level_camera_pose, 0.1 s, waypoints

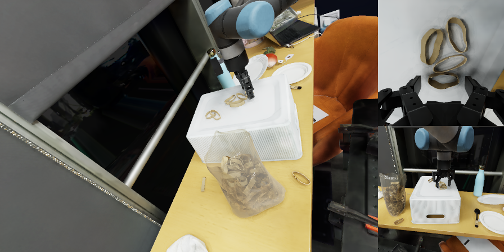R 28 404 605, 0 100 0, -6 0 100, 68. Camera 583, -31 57 76, 88 48 0
R507601401500600500494500600068

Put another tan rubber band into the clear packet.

R507602401500600499494501600069
